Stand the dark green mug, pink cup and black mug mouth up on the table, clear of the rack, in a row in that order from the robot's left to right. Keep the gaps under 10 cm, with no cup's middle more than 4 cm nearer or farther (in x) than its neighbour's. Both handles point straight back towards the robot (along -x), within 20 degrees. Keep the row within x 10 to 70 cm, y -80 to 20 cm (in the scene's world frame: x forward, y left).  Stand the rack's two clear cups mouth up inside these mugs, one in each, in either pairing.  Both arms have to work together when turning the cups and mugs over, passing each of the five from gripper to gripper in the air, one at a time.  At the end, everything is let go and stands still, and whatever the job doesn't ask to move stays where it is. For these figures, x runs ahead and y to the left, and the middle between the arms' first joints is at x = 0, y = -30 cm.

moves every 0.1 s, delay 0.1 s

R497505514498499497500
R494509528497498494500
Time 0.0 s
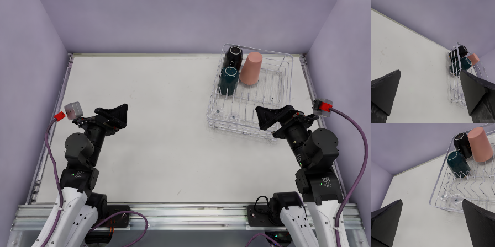C560 R561660355477508597582556515089 L441677366520495598573434482088

R492513540495497491500
R490511547497497489500
R490503547500497488500
R491490546505497488500
R491482547507496488500
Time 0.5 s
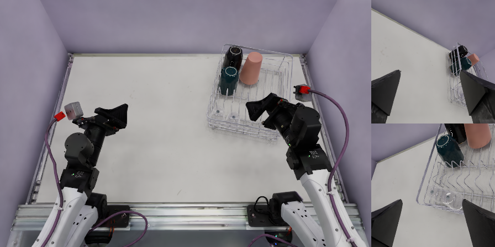C560 R558673369475527593586550509089 L441677366520495598573434482088

R492480549508496488500
R491483548507496488500
R490486549506496488500
R489488548506496488500
R490485549506496488500
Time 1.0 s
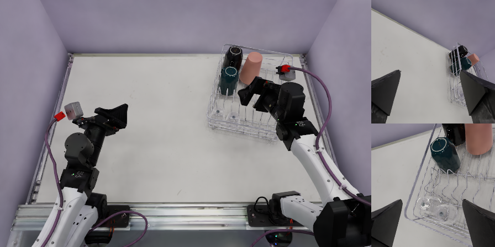C560 R554678386474537589591539510089 L441677366520495598573434482088

R490487550506496488500
R490490550504496487500
R490492549504496488500
R489494549503495487500
R490497548501496487500
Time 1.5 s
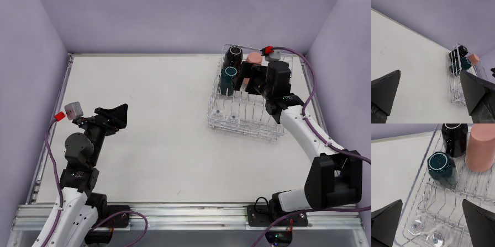C560 R549681406475543587595527514089 L441677366520495598573434482088

R490499547500496487500
R490504543499495486500
R491508538498495486500
R493509532497496487500
R494505523498497489500
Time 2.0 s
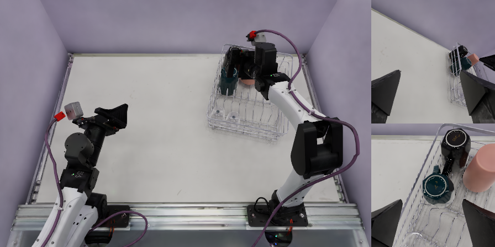C560 R546685421477549584597516518089 L441677366520495598573434482088

R495504516498497490500
R496503512499497490500
R496503512499497491500
R496504512499497492500
R496503510499497493500
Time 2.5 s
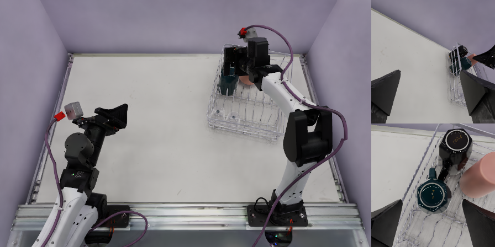C560 R544690427479555581598508520089 L441677366520495598573434482088

R496501509500497493500
R496499509501497494500
R495498510501497494500
R496498509501498494500
R496496508501498495500
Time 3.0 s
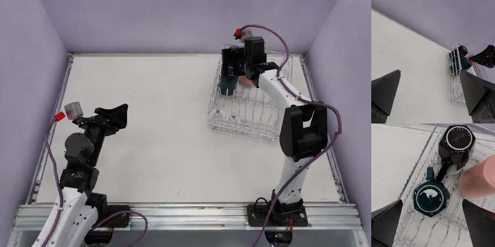C560 R544694429480559578597503522089 L441677366520495598573434482088

R496494505502499496500
R496491505502499498500
R496491505503499498500
R497490505503499498500
R496491505503499498500
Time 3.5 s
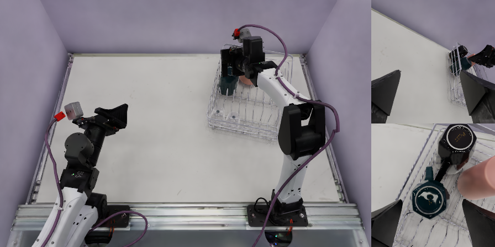C560 R543695430481560578597501522089 L441677366520495598573434482088

R497491504503499499500
R497495503
R499499501
hold
hold
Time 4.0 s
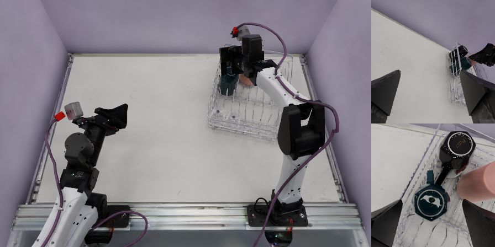C560 R542693431481559579597499523089 L441677366520495598573434482088

R498510504498500500500
R496519507497500499500
R495520507497499499500
R497522503496499499500
R498518500497500499500
R500512500498500500500
R500513499497500500500
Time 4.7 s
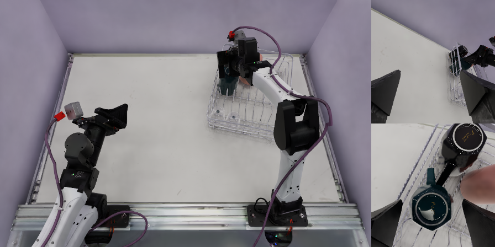C560 R541701432482563576597499524089 L441677366520495598573434482088

R500514499
R500514498
R501513498497500500500
R501510498
R501512498
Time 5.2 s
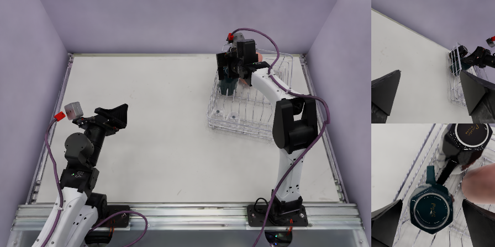C560 R541704433483564574597499524089 L441677366520495598573434482088

R501513498497500500500
R501511498
R501510498
R501507498
R501504498
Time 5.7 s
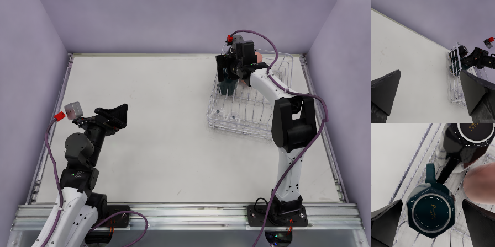C560 R541707433483566573597499524089 L441677366520495598573434482088

R501504498
R501504498
R501504498
R501504498
R501504498
R501504498
R501503498
R501502499
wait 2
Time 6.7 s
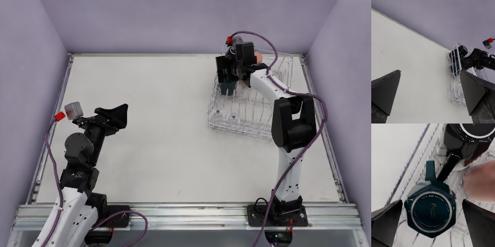C560 R542708432483567572597499524089 L441677366520495598573434482088

hold
hold
R500499500500500500460 L500500500500500500461
R500499500500500500460 L500500500500500500461
R500499500500500500460 L500500500500500500472
R500499500500500500460
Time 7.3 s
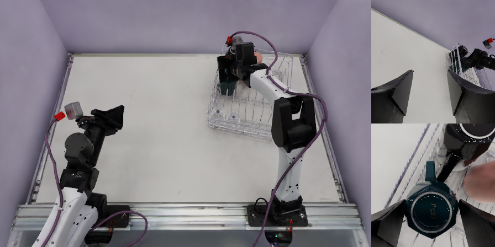C560 R541708432483567573597499524078 L441677366520495598573434482050

R500499500500500500460
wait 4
R500496500 L505498502505502506500
R500492500 L511496504510504512500
R500479500 L515494506515505518500
R500466500 L518489507519506521500
R501451500 L515482506521505520500
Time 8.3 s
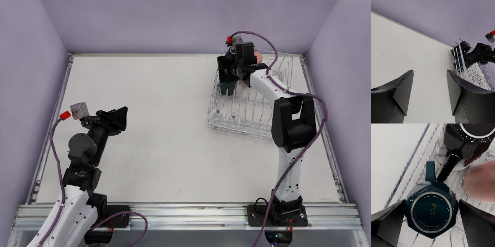C560 R542708432483568572597499524078 L444680367524494597578441477050

R501438502 L512477505522505518500
R501432501503500502490 L511475503522504516500
R500444500503500502490 L509478501518504512500
R503443498503499504490 L511479500517505512500
R506443496502499505490 L512480500517505512500
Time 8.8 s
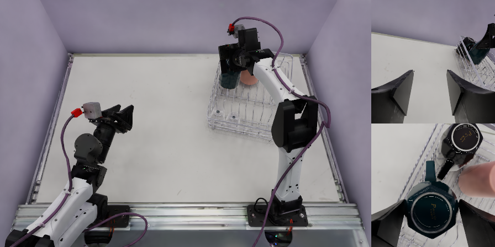C560 R541694432483570570597499524078 L448680370531486594586461466050

R509436494502499506490 L514481501517506514500
R507444498504500505490 L512485500514505511500
R502450495502499508490 L514484500516506514500
R496459489497498512490 L516484500518507516500
R486466484493496519490 L520481500522509519500
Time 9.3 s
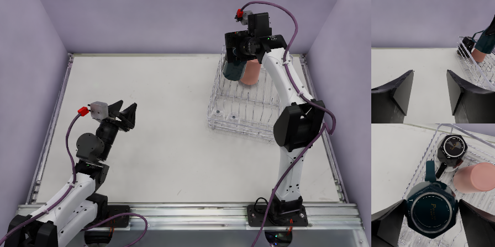C560 R544679429479570568597505525078 L451678372538479590588480458050

R480471484493496524490 L522482501524509521500
R474480481491495527490 L523480500525509522500
R469485480489494529490 L523477499526509523500
R466484481490494530490 L522474498527510523500
R465483482490494531490 L522471499528510522500
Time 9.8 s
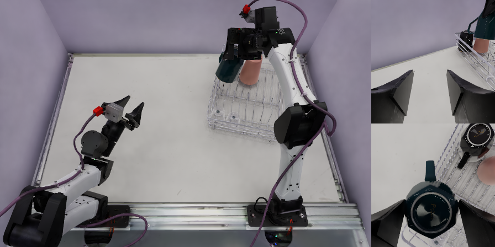C560 R539675425461571559592530526078 L457679374551477583586506449050

R466485482489494531490 L522470501528510522500
R466482482490494532490 L523466502529509522500
R465477483492494533490 L522465503530509521500
R465474483494494534490 L522466503530509521500
R465467482495493534490 L521471504528509522500
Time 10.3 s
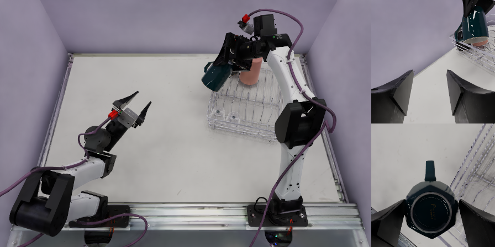C560 R531683419439567543578560518078 L464677376567476570573539444050

R465457481498493535490 L521472503527509522500
R465448481500493536490 L520473503527509522500
R465445480500493536490 L520478505526508522500
R465445479499492536490 L520484507524507523500
R466447479499492536490 L519488508522507523500
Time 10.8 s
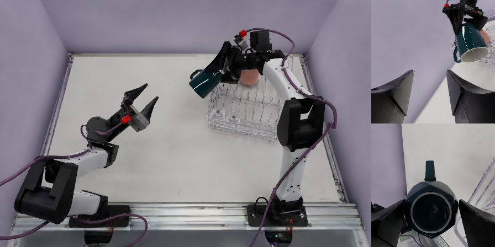C560 R522688415420550533555583505078 L472671377580477555553569451050

R465449477498491536490 L519489508521507523500
R464450474498490536490 L520491508520507523500
R464447474499489535490 L520493508519507523500
R468445475501489533490 L519495508517507521500
R475444478504490528490 L515497507514506518500
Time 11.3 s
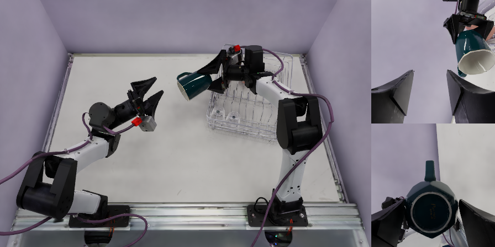C560 R512690410407525528523597491078 L477667379589487544530590468050

R484449483507491520490 L515498506513506517500
R492459488507493513490 L515499505512506516500
R496469491507495508490 L515497505512505515500
R497478492505496505490 L512497504509505511500
R498483493504496503490 L511498503508504511500
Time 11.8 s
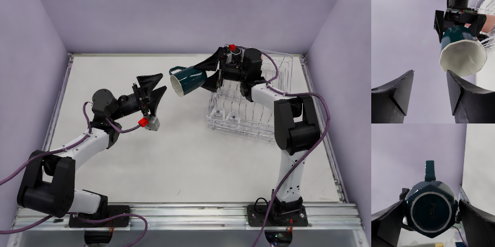C560 R507681407403507524505600493078 L481667382592497539511598481050

R498485493504497502490 L511497503508505511500
R498487494503497502490 L513495504509505511500
R498488496503499501490 L513493503509505511500
R498489497 L511496502506504508500
R498491498 L508498500504504506500
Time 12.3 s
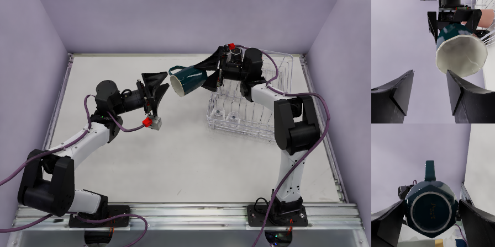C560 R507680405402504521503600495078 L484666383593505536498600491050

R499492499 L506497499502503503500
R500492500 L505495499501503502500
R501492500 L505493500501503501500
R501493501 L505492500502503501500
R501496501 L504492500502502500500
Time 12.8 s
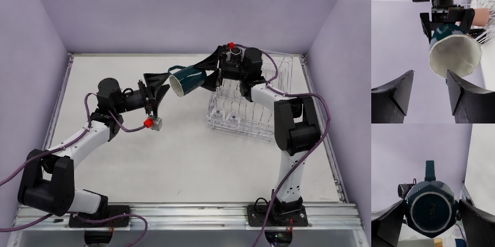C560 R506677405402504521503600496078 L485667384594508534495599491050

R501500502 L503496499
R500502503
R500503503
R500503502
R500502502
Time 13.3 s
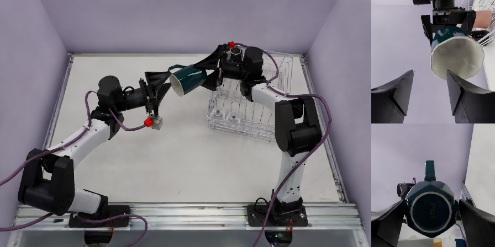C560 R506677404402504521503600496078 L485666383594508533495600492050

R500502502
R500501502
hold
hold
hold
hold
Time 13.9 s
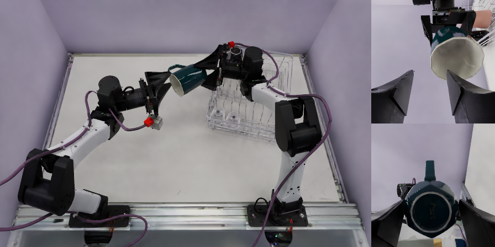C560 R506677405402504521503600496078 L485666383594508533495600492050

R500502501
R500502501
R500502501
R500503501
R500503501
R500503501
R500503500
R500503500 L504499502
R500502500 L508498505
R500502500 L515497508
R500502500 L517496510
R500503500 L514497510
R500502500 L511498510
